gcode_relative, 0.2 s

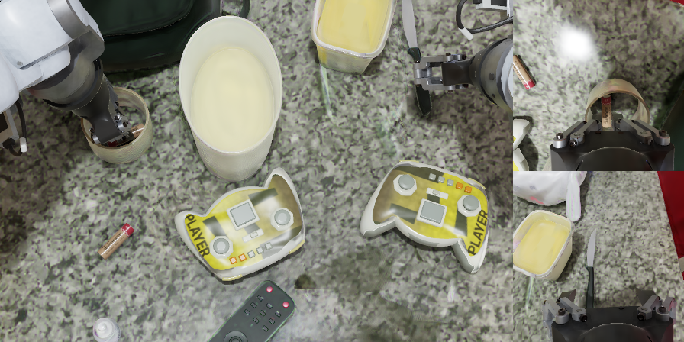R 575 -311 80, 50 -2 -87, -4 -100 0, 89. L 576 92 23, 5 -20 -98, 97 26 0, 13. Camera 146 1 993, 34 -6 -94, -16 -99 0

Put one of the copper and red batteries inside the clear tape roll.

T1 G91 G1 X0.0 Y0.0 Z0.0 A0.0 B0.0 C0.0 S89.8
T2 G91 G1 X0.1 Y0.5 Z-5.9 A0.0 B0.0 C0.0 S0.0
